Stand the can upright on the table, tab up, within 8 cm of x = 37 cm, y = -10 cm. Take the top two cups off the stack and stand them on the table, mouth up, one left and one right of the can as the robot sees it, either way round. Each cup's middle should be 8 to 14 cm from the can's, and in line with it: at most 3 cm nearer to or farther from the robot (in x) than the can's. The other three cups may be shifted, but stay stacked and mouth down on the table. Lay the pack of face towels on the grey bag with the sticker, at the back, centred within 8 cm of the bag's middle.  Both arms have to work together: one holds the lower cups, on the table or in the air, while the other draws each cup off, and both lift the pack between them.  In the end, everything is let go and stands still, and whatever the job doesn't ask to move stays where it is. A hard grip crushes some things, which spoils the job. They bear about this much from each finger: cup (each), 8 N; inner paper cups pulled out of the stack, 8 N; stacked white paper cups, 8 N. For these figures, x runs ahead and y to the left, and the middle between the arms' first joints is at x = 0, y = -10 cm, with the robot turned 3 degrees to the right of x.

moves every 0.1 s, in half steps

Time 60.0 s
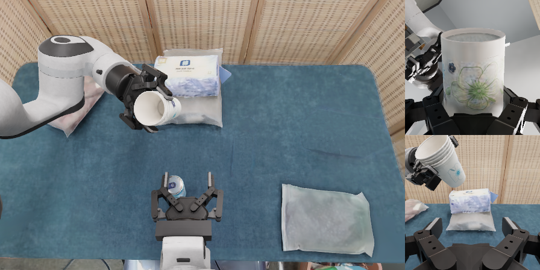C568 R495644290498530595600498503085e541563151 L484624314568477430549444566070e415586261

R444502501512476505500 L495518485481530521500
R445510518509478503500 L495520478480532523500
R459514523505484503500 L495522472477536528500
R474518519501492504500 L498526467476538531500
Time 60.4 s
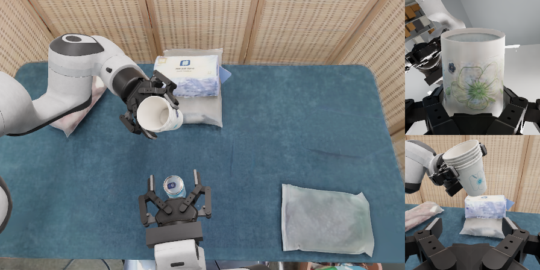C568 R489643290487525596599498514085e542562153 L486624309561476424563456565070e417587262

R488516514 L499528465476538531500
R497510509 L499530463475538533500
R502504508 L496532461477536533500
R506502505 L495534464480532529500
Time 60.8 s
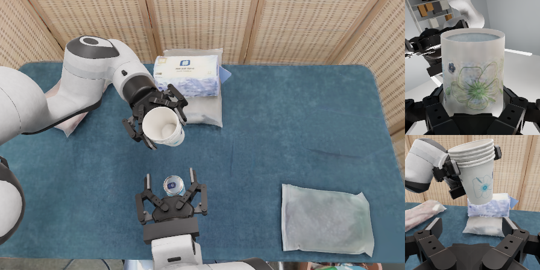C568 R486645291486527595599499515085e542559158 L488624303551475418579477556070e420588263

R506502505 L492534467484528524500
R505504503 L489530478490520516500
R507506502 L488528483492516513500
R506506500 L487528485491514511500
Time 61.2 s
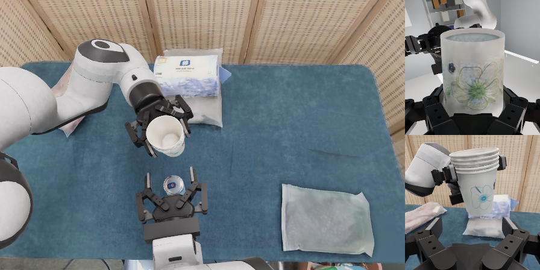C568 R487645291485525596599500515085e541559158 L489626298544474414587489548070e423588264

R506504500e489506493 L487528485491514511500
R504504499e491506490 L488528483491514511500
R504502499 L488526483491516511500
L490526482491516511500
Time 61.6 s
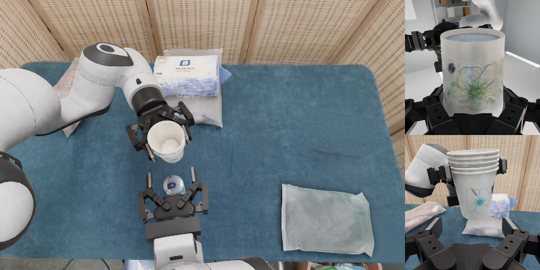C568 R487646292486525596599500515085e540560158 L489627295541472413590496544070e424588264

R501496497 L489524487495512510500
R501494497 L489524493497510505500
R501494497 L486522496499506503500
R501494497 L483520499
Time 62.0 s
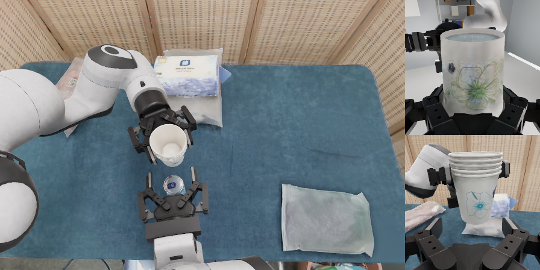C568 R487646292486526596599500515085e540560158 L490628294540472413591499541070e425588264

R501494497 L484520501
R501494497 L484520501
R501492497 L488516502
R502492499 L492512502
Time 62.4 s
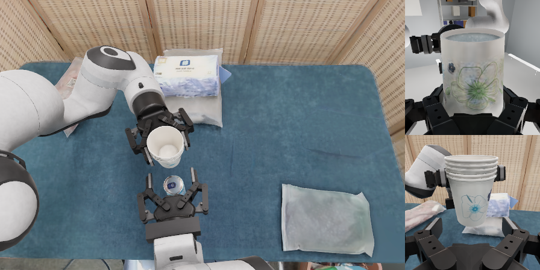C568 R487646291486526595599500515085e540560158 L488629293539472412591501540070e425588264

R502494499 L497508503
R502496499 L499504504
L499500504
L501498504
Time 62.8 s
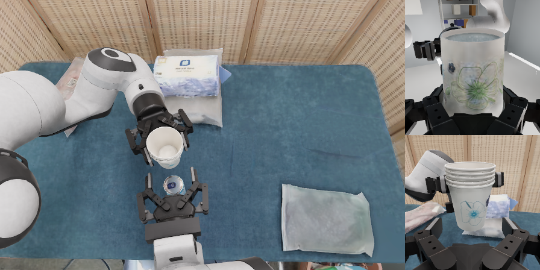C568 R487645291486525596599500515085e540560157 L488630294538471412592501540070e424589265

hold
hold
hold
hold
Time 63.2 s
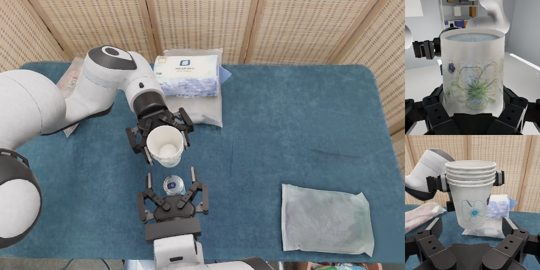C568 R487645291486525596599500515085e540560157 L488630294538472412592500540070e425589265

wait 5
R493498525
R487496544501500502500
R484496549
R478500557
R474508557
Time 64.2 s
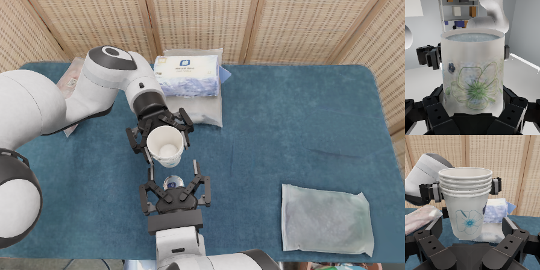C568 R488643295487523596599499514085e538560158 L488630294538472412592500540070e425590265

R473512555
R474516550
R475516546
R475514541
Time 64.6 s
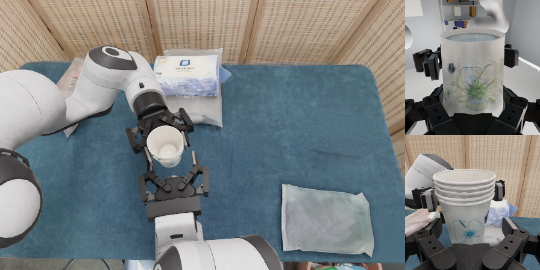C568 R487643300487523596599500514085e538557165 L488630294538472412592500540070e425590265

R477512539
R478510536
R478510536
R479510534
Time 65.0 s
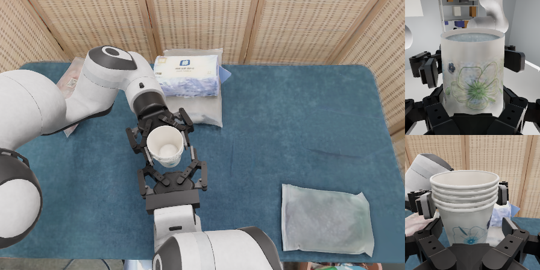C568 R487643304486524596599501514085e538556170 L488630294538472412592500540070e425590265

R482510529
R483510524
R483510520
R485508519
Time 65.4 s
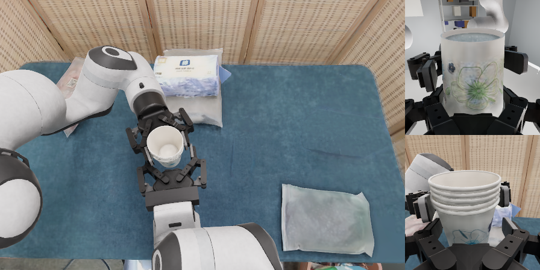C568 R486643305486524596599501514085e538556171 L488630294538472412592500540070e425590265

R485508517
R486510517
R492514513
R496514508
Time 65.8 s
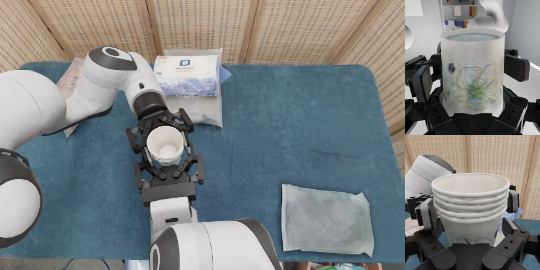C568 R484643307486524596599501515085e538555175 L488630294538472412592500540070e425590265

R499512503
R500506500
hold
R503494497
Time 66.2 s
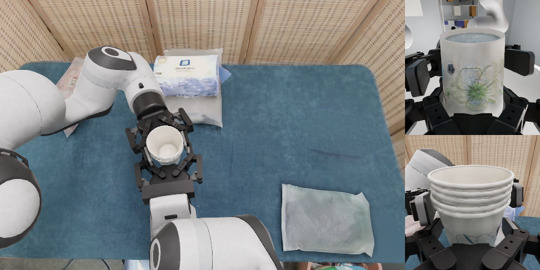C568 R484645307485526596599501515085e539554178 L488630294538472412592500540070e425590265

R503494497
R503494497
R503494497
R503494497
R503494497
R503494497
R503494497
R503494497503500501478
R503494497503500501478
R503494497503500501481
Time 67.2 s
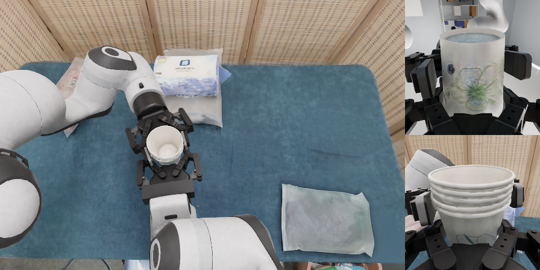C568 R484645307485526596599501515065e539554178 L488630294538472412592500540070e425590265

R503494497
R503494497
R503496497
R501498497
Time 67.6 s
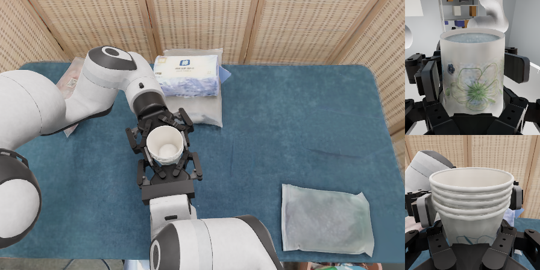C568 R484644307485525596599500515063e538554177 L488630294538472412592500540070e425590265

hold
R501502497
R501504497
R501506497
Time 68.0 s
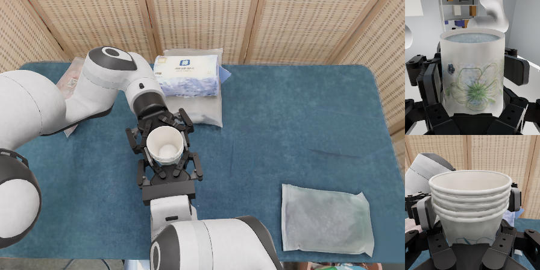C568 R484644307485524596599501515063e538554176 L488630294538472412592500540070e425590265

R499506498500500500494
R499504498499500498494
R499504498500500500495
hold
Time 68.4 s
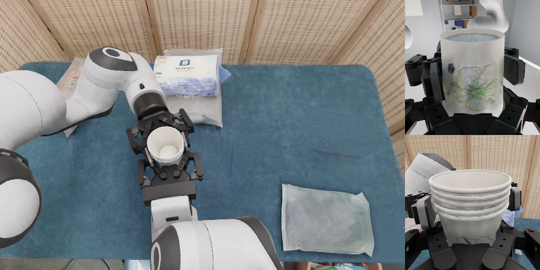C568 R484644307485524596599501515057e538554176 L488630294538472412592500540070e425590265

hold
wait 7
L499500503501500502515
L499500503501500502515
L499500503501500502514
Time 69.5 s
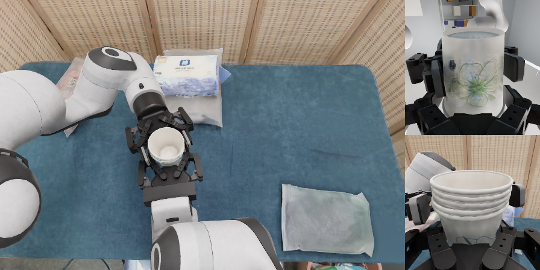C568 R485645307485524596599501515057e538554176 L488630294538472412592500540084e425590265

hold
R497496503
R497496505
R497496505
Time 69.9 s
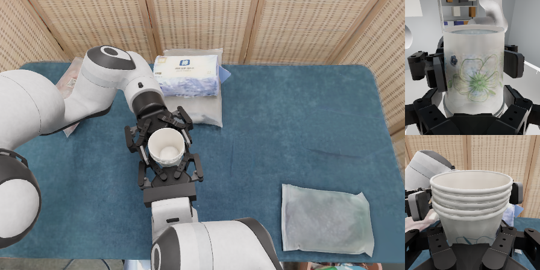C568 R485645307485524596599501515057e538554176 L488630294539472412592500540085e425589265

R497496503
R497498503
R497498503
R497498503
R497498503 L502496499507498502500
L501492502514494506500
L501490502522492510500
L500488500527490512500
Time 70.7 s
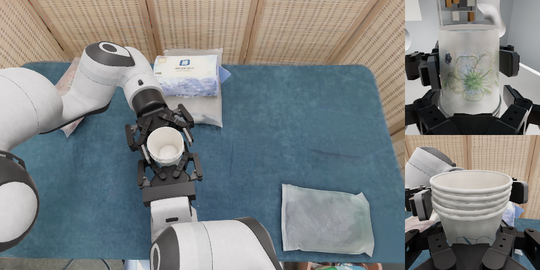C568 R484644307485524596599501515057e538554176 L489629295541478411591501541085e425587263

L497486497528488514500
L498488492530486514500
L494496489522488510500
L494502487514492504500
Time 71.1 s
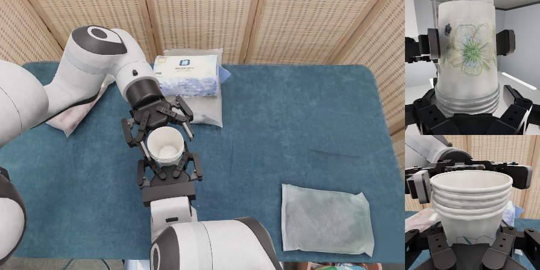C568 R484644307485524596599501515057e538554176 L489626295546492411589502546085e426580258

L494508487506494500500
L493514492
L494516494
L492514496
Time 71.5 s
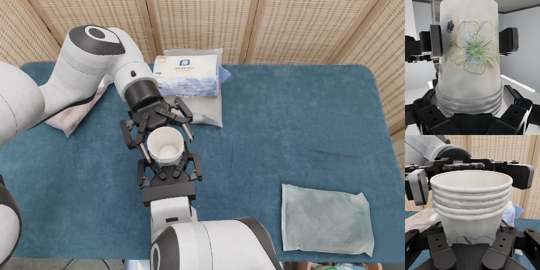C568 R484644307485524596599501515057e538554176 L489626294547493412588502547085e426579257

L492510496
L495504497
hold
hold
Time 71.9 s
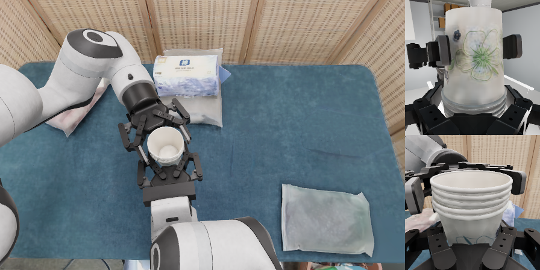C568 R484644307485524596599501515057e538554176 L488627294548493413588501548085e425578257

L502496499
hold
hold
hold
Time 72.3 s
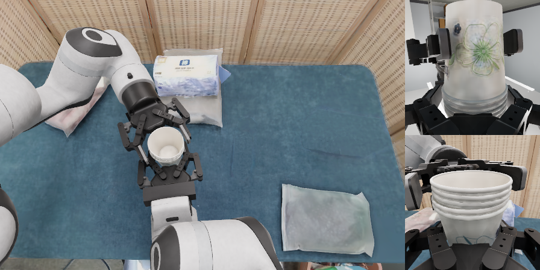C568 R484645307485524596599502515057e538554177 L488627294548494412588501548085e425578256

hold
hold
hold
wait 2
L503502501
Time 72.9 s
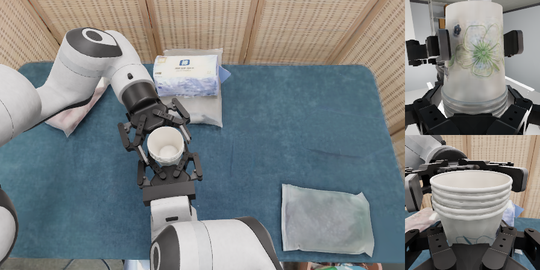C568 R484645307485524596599501515057e538554177 L488627294548494412588501548085e425578256

L504504501
L504504501
L503502501
hold
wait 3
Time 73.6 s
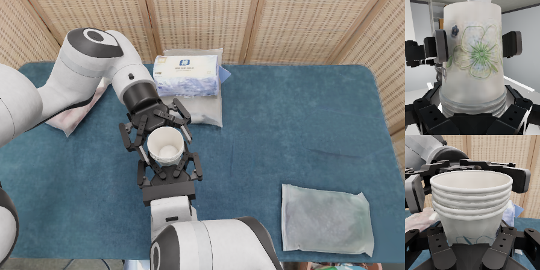C568 R484645307485524596599501515057e538554177 L489627294548494412588501548085e426578256

L501502502500502500485
L501502502500502500485
L501502502500502500487
hold
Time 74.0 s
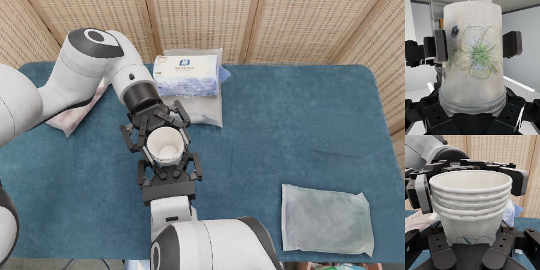C568 R484645307485524596599501515057e538554177 L489627294547494412588501547070e426578256

hold
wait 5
R500502500
R500506500
R497516499
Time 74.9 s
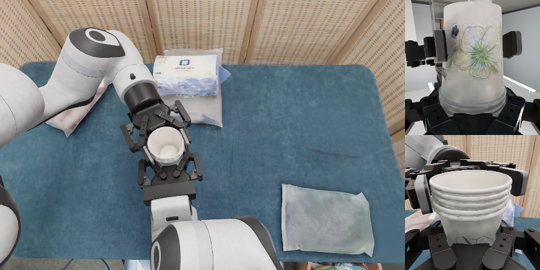C568 R484645307486525596599501515057e538554177 L489628294547494412588501547070e426578257

R497524499
R497546499
R499564496 L500494500
R500580494 L502492499
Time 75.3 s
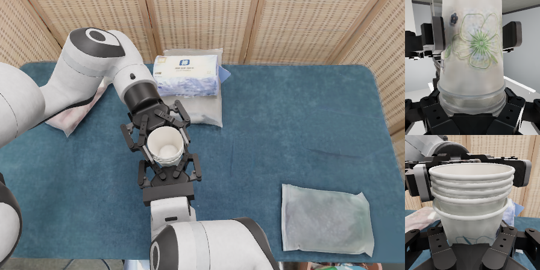C568 R484649307486523596599501514057e539554182 L489628294547494412588501547070e426579257

R500584494 L501492497
R503578495 L501494497
R503560497 L501494497
R501548497 L499494498
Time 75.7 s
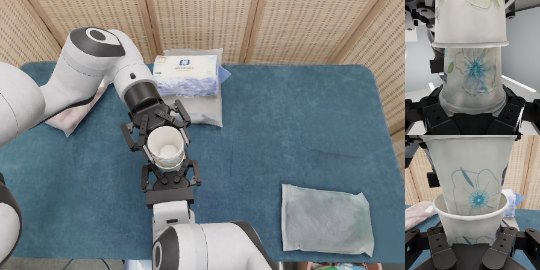C568 R484658307487525596599502513057e540553192 L489628294547494412588501547070e426579257

R501540497 L499496498
R501532496 L499496498
R500530494501494497500
R500530494501494497500
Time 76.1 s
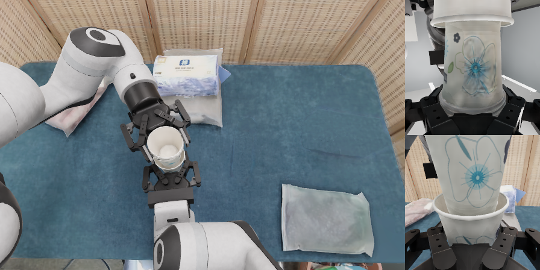C568 R484662307488525596599502512057e542553200 L489628294546494412589501546070e426579257

R500528494503494497500
R500528494504494499500
R499524492502494499500
R499520492
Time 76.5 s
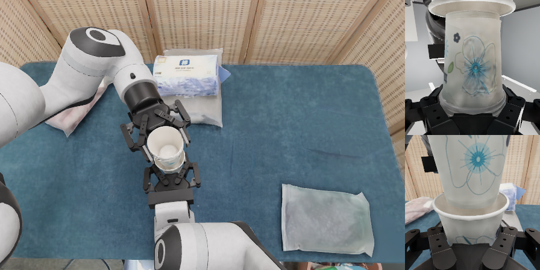C568 R484665308488525596599502512057e543553204 L489628294546494412589501546070e426579257

R500514494501494497500
R500508494504494499500
R500504494504494499500
R500504494504494499500
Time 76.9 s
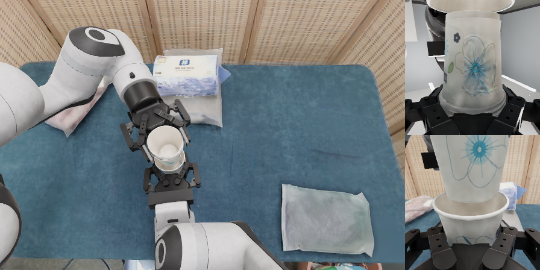C568 R484666307487526596599501513057e543553205 L489627294547494412588500547070e426579257

R502506493
R503506495
R503504495
hold
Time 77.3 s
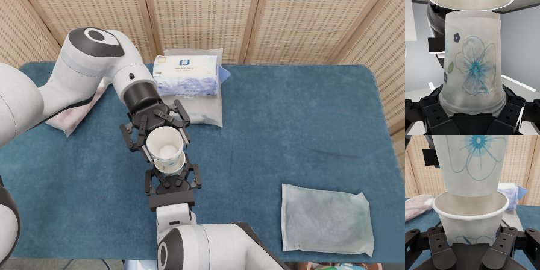C568 R484667307486525596599500515057e543553205 L489627294547494412588501547070e426578257

hold
hold
hold
hold
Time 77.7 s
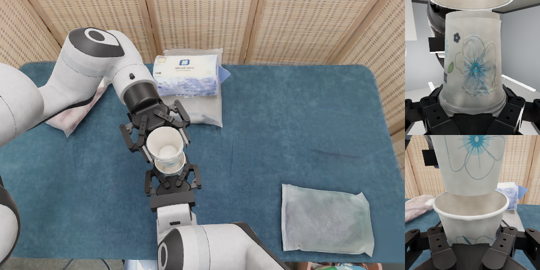C568 R484667306486525596599501515057e543553206 L489627294547494412588501547070e426578257

R472500490
R445504480500502500500
R433506473
R419514469497506497500
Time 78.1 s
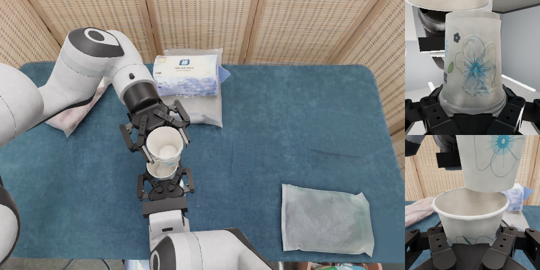C568 R478666303484522596599503516057e543554208 L489627294547494412588501547070e426578257

R411518470494508495500
R417520476494508494500
R420540479491508492500
R425558482491510492500
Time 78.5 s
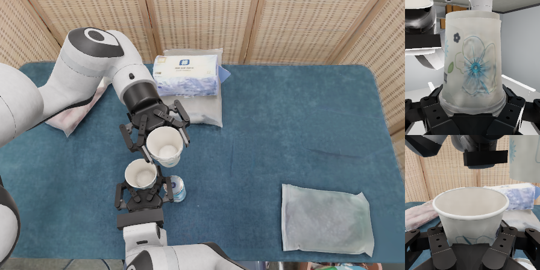C568 R466667298484520597599503515057e542557218 L489627294547494412588501547070e426578257

R439564486489510493500
R455590491489510491500
R472606498488510489500
R482602504490508488500
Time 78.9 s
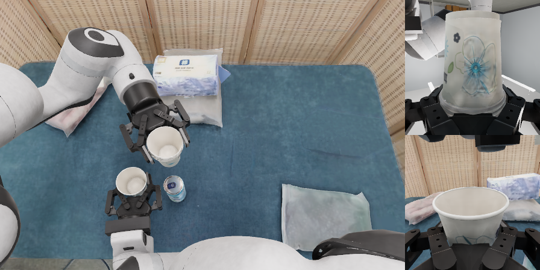C568 R460675295487522597599504512057e539564231 L489627294547494412588501547070e426578257

R483606507493506490500
R486604509495504491500
R487596511497502490500
R488594508498502492500
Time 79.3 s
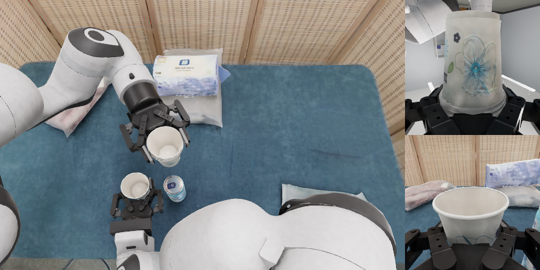C568 R460689295489524596599502511057e534574243 L489627294547494412588501547070e426578257

R488586508498502494500
R488576508
R488566508
R488548510
